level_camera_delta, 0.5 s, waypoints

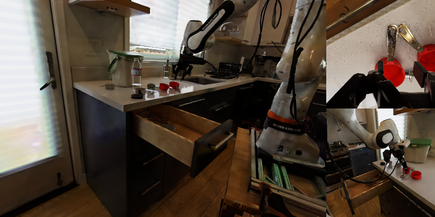R 117 137 1059, -10 94 34, -96 -1 -28, 46. Camera 231, 2 32 95, 100 -7 0

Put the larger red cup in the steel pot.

R496564525501501500501
